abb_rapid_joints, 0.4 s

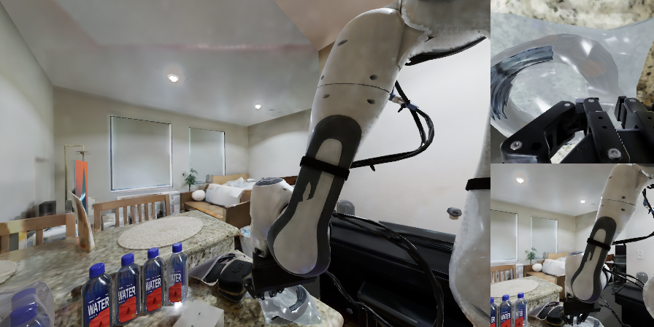R joints -20 -7 19 -165 -18 166 51, 379 -15 67, 13 -12 -99, 57 82 -2, 19. Camera 112 325 445, 70 -71 1, -71 -70 -2
MoveAbsJ [-20.4,-6.7,18.8,-165.4,-17.9,166.4,51.0], vmax, fine, tool0;
g_MoveTo 19.3;

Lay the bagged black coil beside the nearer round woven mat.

MoveAbsJ [-9.8,-25.4,11.0,-163.5,-3.2,149.6,37.1], vmax, fine, tool0;
g_MoveTo 0.3;
